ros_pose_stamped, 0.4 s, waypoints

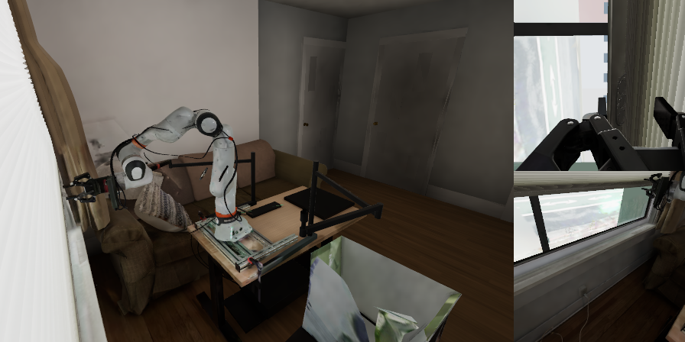R 666 -176 706, 100 -1 0, 0 0 100, 50. Camera 614 1090 1161, -57 -75 -35, -79 61 0
pose: {position: {x: 0.6662, y: -0.1758, z: 0.7063}, orientation: {x: 0.501, y: 0.496, z: 0.500, w: 0.502}}
gripper: {position: 0.0499}

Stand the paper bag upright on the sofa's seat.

pose: {position: {x: 0.6657, y: -0.1738, z: 0.7061}, orientation: {x: 0.501, y: 0.496, z: 0.500, w: 0.502}}
gripper: {position: 0.0615}
